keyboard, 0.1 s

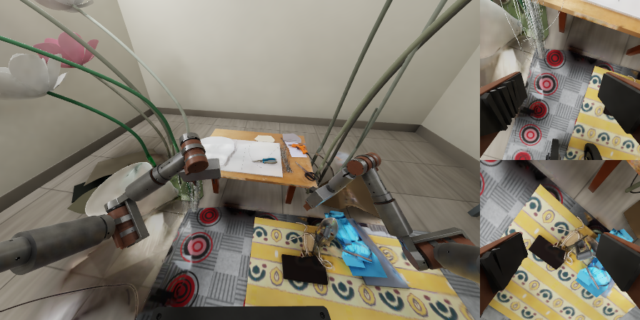R 333 615 470, -16 96 23, 86 2 51, 72. L -151 499 500, -4 93 38, 99 -1 13, 72. Base. Camera 699, 0 61 79, 100 0 0

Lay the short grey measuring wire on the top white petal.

R> a35 r11 w10 k1 e2 j1
